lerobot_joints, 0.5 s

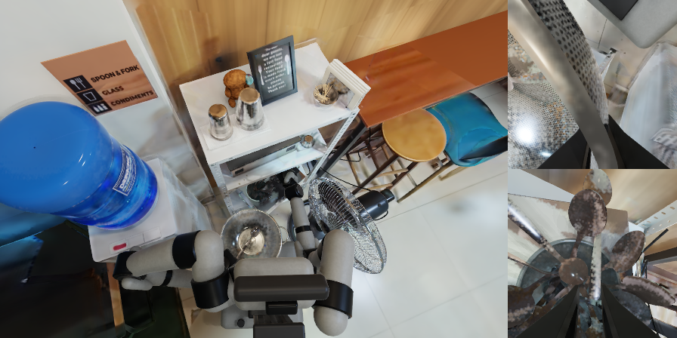R joints 15 3 -10 -102 -46 33 -33, 516 -114 -538, 65 19 -74, 58 -75 31, 18. L joints -19 69 -110 -116 -77 43 -16, 95 155 -544, 35 -20 -91, -53 76 -38, 11. Camera 36 56 680, 36 -2 -93, -3 -100 1
{"right_j1.pos": 15.5, "right_j2.pos": 2.5, "right_j3.pos": -9.8, "right_j4.pos": -101.8, "right_j5.pos": -46.0, "right_j6.pos": 32.6, "right_j7.pos": -32.9, "right_grip.pos": 20, "left_j1.pos": -19.3, "left_j2.pos": 69.2, "left_j3.pos": -109.6, "left_j4.pos": -115.5, "left_j5.pos": -77.3, "left_j6.pos": 42.8, "left_j7.pos": -16.1, "left_grip.pos": 12}

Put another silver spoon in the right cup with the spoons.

{"right_j1.pos": 15.2, "right_j2.pos": 2.3, "right_j3.pos": -9.7, "right_j4.pos": -101.7, "right_j5.pos": -45.5, "right_j6.pos": 32.4, "right_j7.pos": -32.9, "right_grip.pos": 23, "left_j1.pos": -19.3, "left_j2.pos": 69.2, "left_j3.pos": -109.6, "left_j4.pos": -115.5, "left_j5.pos": -77.3, "left_j6.pos": 42.8, "left_j7.pos": -16.1, "left_grip.pos": 0}
